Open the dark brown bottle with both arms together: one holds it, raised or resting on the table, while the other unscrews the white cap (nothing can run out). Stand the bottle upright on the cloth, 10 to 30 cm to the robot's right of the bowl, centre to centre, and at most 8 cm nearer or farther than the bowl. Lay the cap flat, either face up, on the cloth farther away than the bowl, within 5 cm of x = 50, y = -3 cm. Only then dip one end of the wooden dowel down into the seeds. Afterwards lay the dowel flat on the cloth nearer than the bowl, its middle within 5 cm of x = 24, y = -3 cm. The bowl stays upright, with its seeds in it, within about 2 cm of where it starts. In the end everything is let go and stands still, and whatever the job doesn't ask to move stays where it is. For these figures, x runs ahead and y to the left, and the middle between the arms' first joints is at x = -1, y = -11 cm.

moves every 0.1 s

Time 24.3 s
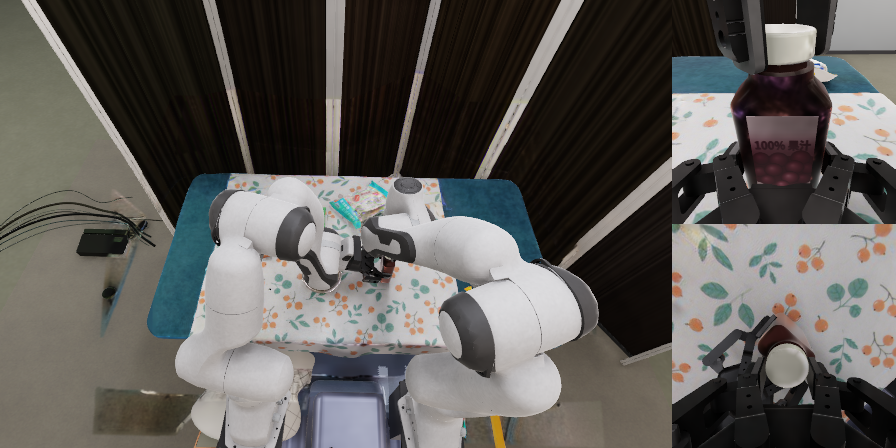C556 R549755390500600499564499423037e569628294 L554778391595533499498500400057e468650348

R502486503501497500490 L498502499
R502487504502497500490 L497504500
R502487504502497501490 L497504500
R502487504502497501490 L497504500
R502487504502497501490 L497504500
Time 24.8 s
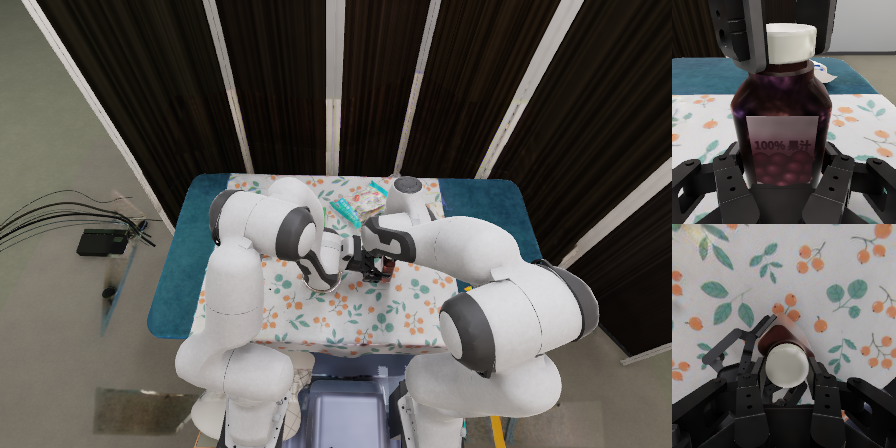C556 R550755390500600499566499425037e569628293 L554778391595532499498500400057e468650348

R502487504 L497504499
R502489503 L497504499
R502492503 L497504499
R500496501 L499503498
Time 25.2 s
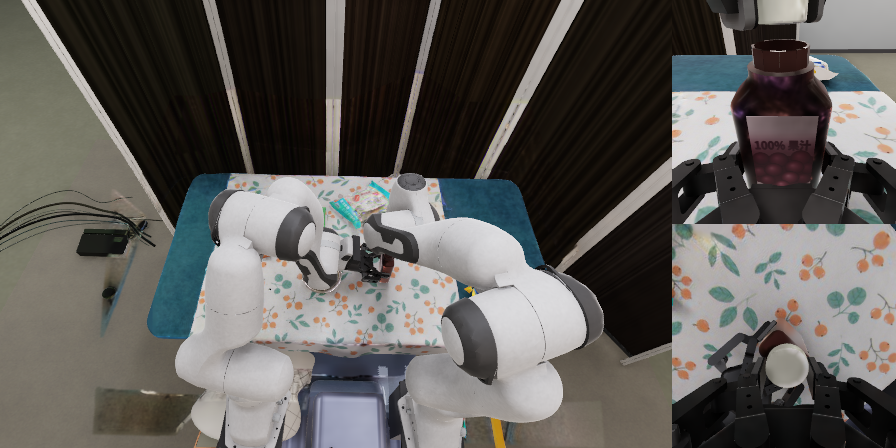C556 R551751392500600501567501425037e570628291 L553778391594534499499500400057e468650348

R497501498 L501501498
R495504497 L502500498
R495504497 L503500499
R495504498 L503500499
